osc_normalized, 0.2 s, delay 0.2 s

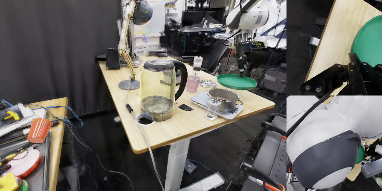R 391 -387 97, -34 34 -88, 2 94 35, 3. Camera 216 525 388, 65 -58 -49, -67 -74 -1

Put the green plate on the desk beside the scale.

[0.005, 0.016, -0.111, 0.000, 0.000, 0.000, 1.00]
